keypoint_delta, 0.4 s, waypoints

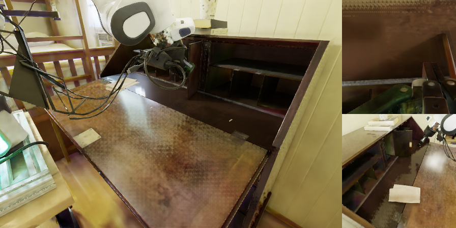R 56 190 617, 39 86 33, -66 1 75, 0. Camera 286, 0 48 88, 100 0 0

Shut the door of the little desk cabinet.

R530499553502502490498502498
